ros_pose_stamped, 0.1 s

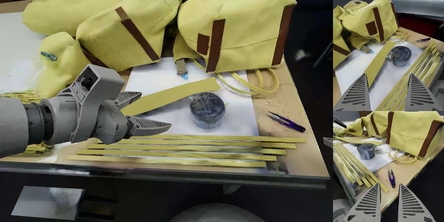R 462 -202 82, 56 59 -58, 72 -69 0, 49. L 474 246 147, 55 -43 -72, -69 -72 -10, 112. Camera 244 131 512, 53 17 -83, 12 -98 -13
right_pose: {position: {x: 0.4623, y: -0.2017, z: 0.0822}, orientation: {x: -0.819, y: -0.349, z: -0.419, w: 0.179}}
right_gripper: {position: 0.0492}
left_pose: {position: {x: 0.4740, y: 0.2458, z: 0.1473}, orientation: {x: 0.853, y: -0.362, z: 0.364, w: 0.095}}
left_gripper: {position: 0.1119}

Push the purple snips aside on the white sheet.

right_pose: {position: {x: 0.5077, y: -0.1944, z: 0.0615}, orientation: {x: -0.797, y: -0.418, z: -0.386, w: 0.201}}
right_gripper: {position: 0.0364}
left_pose: {position: {x: 0.5301, y: 0.2577, z: 0.1448}, orientation: {x: 0.829, y: -0.462, z: 0.299, w: 0.100}}
left_gripper: {position: 0.1103}
